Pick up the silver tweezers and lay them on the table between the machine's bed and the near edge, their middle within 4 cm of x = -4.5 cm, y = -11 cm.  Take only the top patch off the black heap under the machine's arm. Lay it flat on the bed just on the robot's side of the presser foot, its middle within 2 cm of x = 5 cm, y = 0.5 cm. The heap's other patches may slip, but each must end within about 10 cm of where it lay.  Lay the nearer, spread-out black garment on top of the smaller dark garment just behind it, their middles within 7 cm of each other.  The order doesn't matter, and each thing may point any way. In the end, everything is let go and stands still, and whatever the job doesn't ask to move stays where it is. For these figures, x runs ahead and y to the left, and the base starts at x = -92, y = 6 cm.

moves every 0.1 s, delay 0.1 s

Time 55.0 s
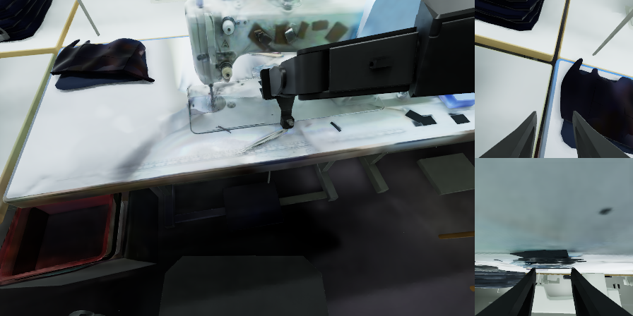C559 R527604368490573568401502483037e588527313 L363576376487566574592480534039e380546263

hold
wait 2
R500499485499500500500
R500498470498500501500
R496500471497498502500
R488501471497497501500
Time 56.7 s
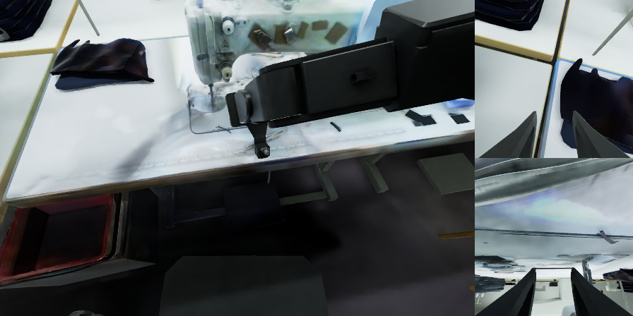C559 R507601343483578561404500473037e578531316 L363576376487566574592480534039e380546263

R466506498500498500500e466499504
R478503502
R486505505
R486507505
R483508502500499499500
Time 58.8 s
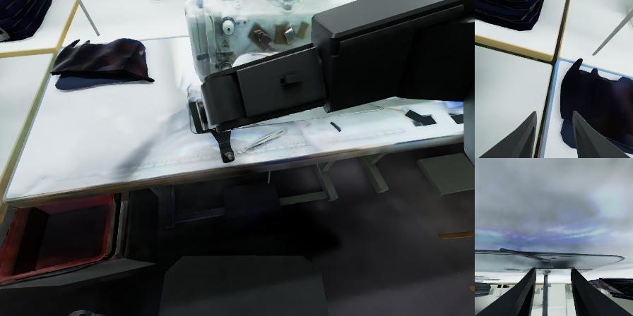C559 R488607344482578559404500470038e558532317 L363576376487566574592480534039e380546263

hold
hold
R500500500500500500518
R500500500500500500518
R500500500500500500511
hold
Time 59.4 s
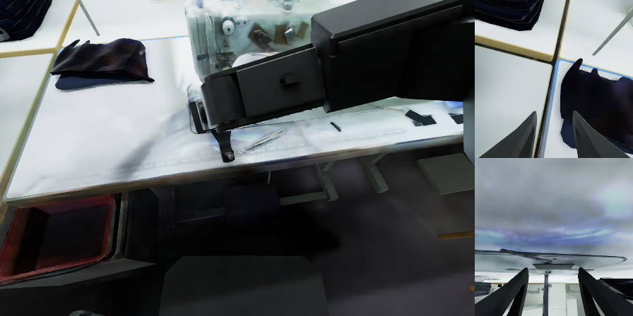C559 R488607344482578559404500470054e558532318 L363576376487566574592480534039e380546263

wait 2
R502491495
R505481491500499500500
R510475482499493502500
R517469481500490502500
R528469481500489500500
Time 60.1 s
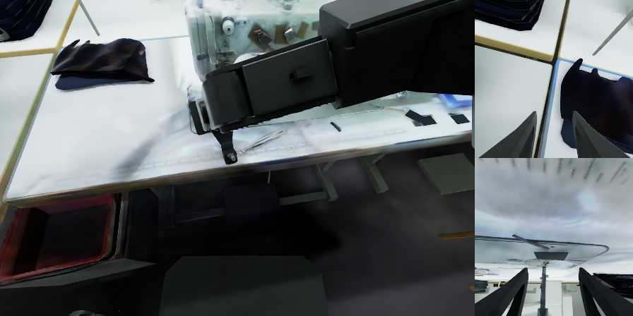C559 R490601340479578559406500466054e561528318 L363576376487566574592480534039e380546263

R527472476499486500500
R518483482500490500500
R511493492501497500500e509487498
R502500495e500495500
R501501495
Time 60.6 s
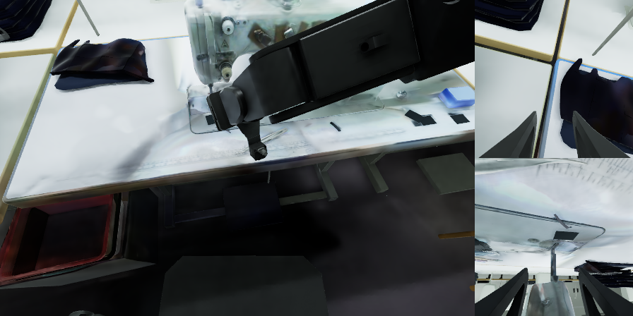C559 R498593335472578556411500455054e572516317 L363576376487566574592480534039e380546263

R499498496
R499498496
R499498497
R499499498
hold
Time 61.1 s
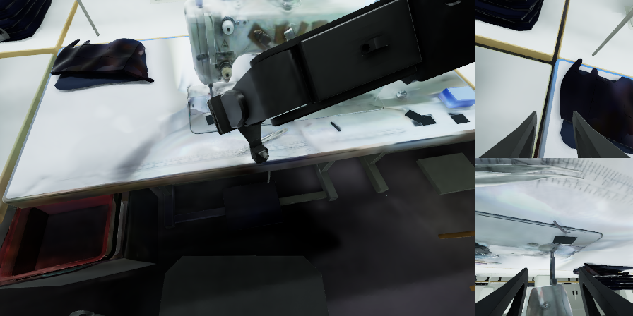C559 R498593334472578555411500454054e572516317 L363576376487566574592480534039e380546263

hold
hold
hold
hold
hold
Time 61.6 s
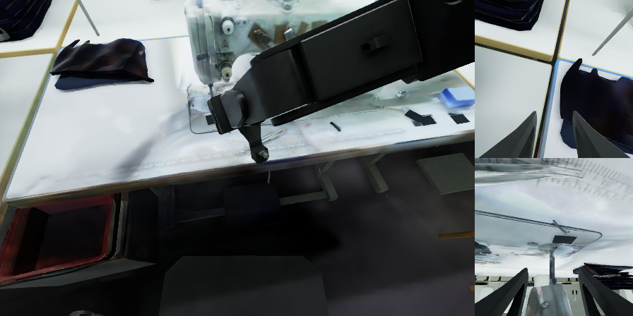C559 R498593334471578555411500454054e572516317 L363576376487566574592480534039e380546263

hold
hold
hold
hold
hold
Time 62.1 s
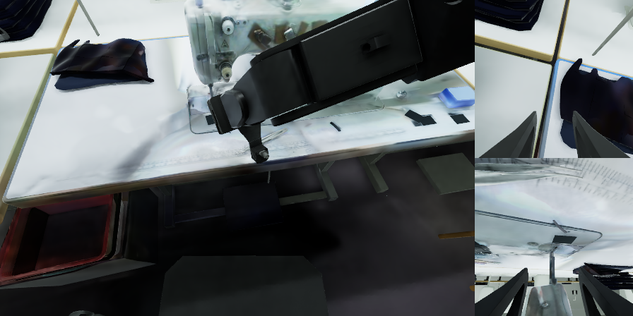C559 R498593334471578555411500454054e572516317 L363576376487566574592480534039e380546263

hold
hold
hold
hold
hold
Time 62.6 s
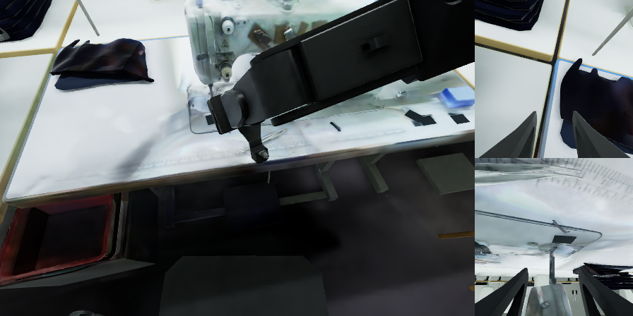C559 R498593334471578555411500454054e572516317 L363576376487566574592480534039e380546263

done
